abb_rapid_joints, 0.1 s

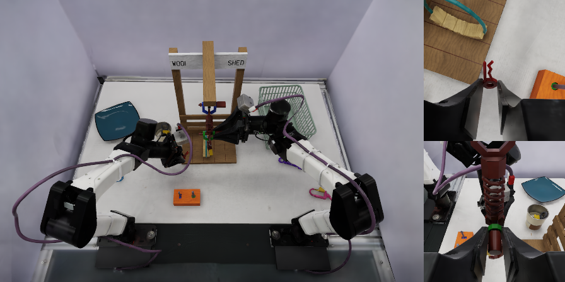R joints 25 80 54 25 -67 -1, 260 -10 292, -3 100 -1, 100 3 0, 16. L joints -19 75 42 -16 41 33, 261 116 116, 26 -78 -57, -93 -36 7, 18. Camera -165 14 956, 51 -1 -86, 0 -100 1
T_ROB_R: MoveAbsJ [24.7,79.7,53.6,25.1,-66.8,-0.6], vmax, fine, tool0;
T_ROB_R: g_MoveTo 16.1;
T_ROB_L: MoveAbsJ [-18.8,74.9,42.1,-16.5,40.9,32.6], vmax, fine, tool0;
T_ROB_L: g_MoveTo 17.6;

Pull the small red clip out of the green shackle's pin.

T_ROB_R: g_MoveTo 0.0;
T_ROB_L: MoveAbsJ [-21.9,79.8,47.6,-34.0,24.8,56.4], vmax, fine, tool0;
T_ROB_L: g_MoveTo 0.0;
